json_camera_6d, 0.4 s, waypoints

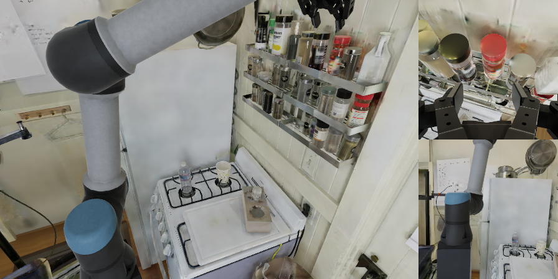R 314 -309 623, 49 41 77, 63 43 -64, 54. Camera 999, 0 -84 -54
{"arm": {"position": [0.314, -0.309, 0.623], "rotation": [0.596, -0.801, 0.046, 0.633, 0.434, -0.641], "gripper": 0.054}}

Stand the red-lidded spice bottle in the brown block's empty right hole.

{"arm": {"position": [0.340, -0.332, 0.620], "rotation": [0.536, -0.843, 0.051, 0.682, 0.396, -0.615], "gripper": 0.054}}
